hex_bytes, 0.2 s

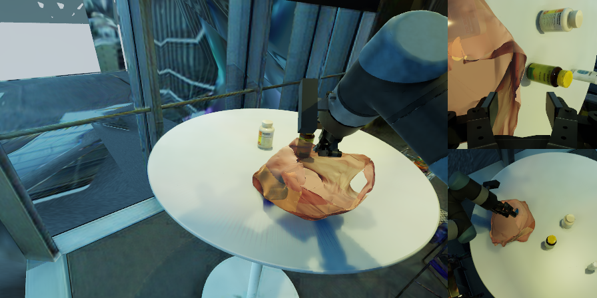R 223 217 446, 11 71 70, 10 -71 70, 46. Camera 393, 1 50 87, 100 -2 0

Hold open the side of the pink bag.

8047E194080080080074F
